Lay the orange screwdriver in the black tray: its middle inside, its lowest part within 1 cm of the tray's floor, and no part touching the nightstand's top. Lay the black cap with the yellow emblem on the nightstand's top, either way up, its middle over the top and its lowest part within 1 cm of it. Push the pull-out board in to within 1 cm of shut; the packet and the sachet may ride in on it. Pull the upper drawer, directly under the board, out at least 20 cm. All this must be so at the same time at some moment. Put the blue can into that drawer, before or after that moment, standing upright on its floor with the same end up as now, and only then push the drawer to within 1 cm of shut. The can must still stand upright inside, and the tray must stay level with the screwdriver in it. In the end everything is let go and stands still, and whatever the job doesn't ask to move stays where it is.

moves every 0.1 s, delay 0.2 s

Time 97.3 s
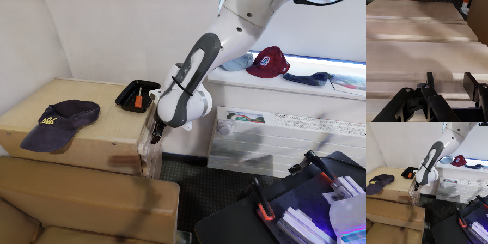C541 R477641380469595503494501400047e558494343

R482506500498503501500
R483506500498503501500
R483506500498503501500
R483506500498503501500
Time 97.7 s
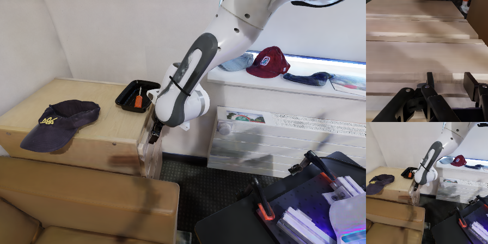C541 R476641380469595503493501400047e557494343

R483506500498503501500
R483506500498503501500
R483506500499503501500
R483506500499503501500
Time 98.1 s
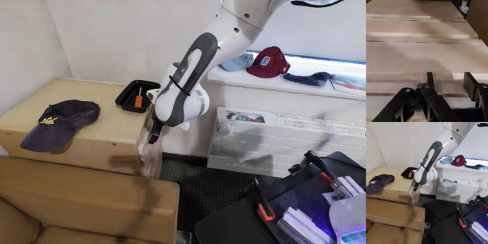C541 R476641380469595503493501400047e557494343

R497505499499503502540
R511505497499503502540
R523490494499503502540
R536476489498502501530
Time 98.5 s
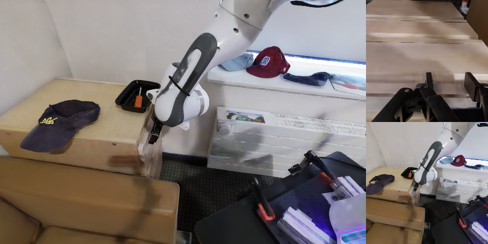C541 R476641381469595503493501400059e558493343

R536455485498501501520
R533438482498501501511
R529427480
R527424477
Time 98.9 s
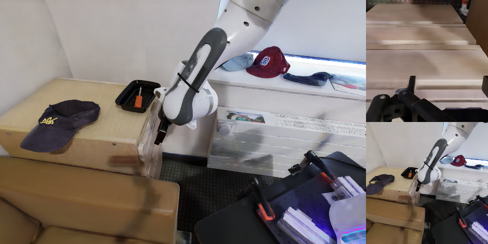C541 R482637380468595504491501400089e562488343

R526434477
R525444477497500498500
R521464481497500498500
R515480485497501498500
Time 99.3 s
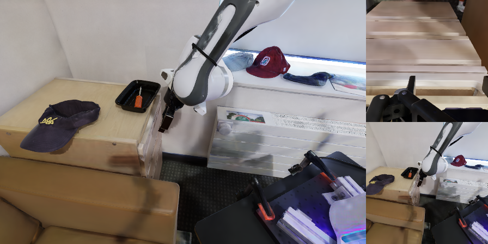C541 R487617378466594505491502400089e570472339

R510492488497502498500
R506499490497502499500
R503500492497502499500
R502499494497502499500
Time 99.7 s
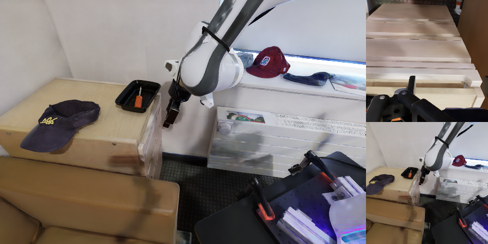C541 R491610375467594505492502400089e574465335

R501498495497502499500
R500497497
R500497499
hold
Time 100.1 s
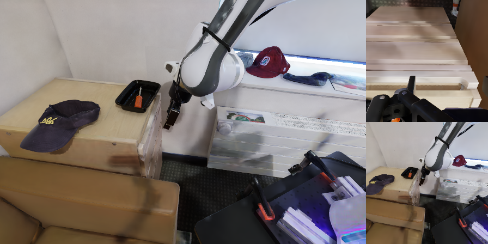C541 R492610374468595503491500400089e575464335

hold
hold
hold
hold
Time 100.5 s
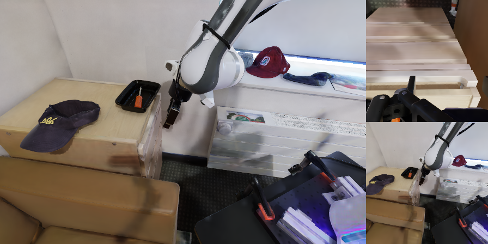C541 R492610374469595502490499400089e575464335

hold
hold
hold
hold
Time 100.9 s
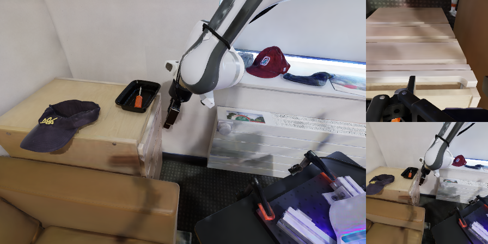C541 R492610374469595502490499400089e575464335

hold
hold
hold
hold
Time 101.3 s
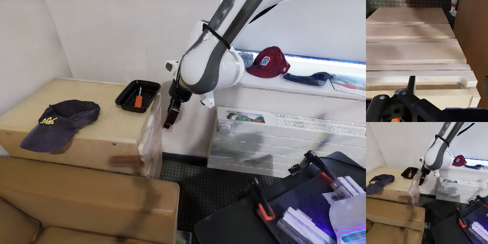C541 R492610374469595502490499400089e575464335

hold
hold
hold
hold
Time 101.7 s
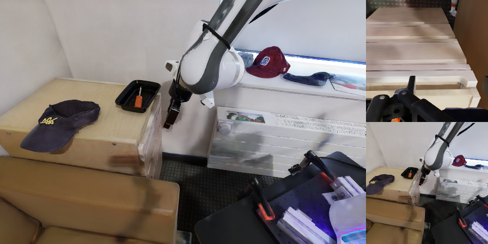C541 R492610374469595502490499400089e575464335

done
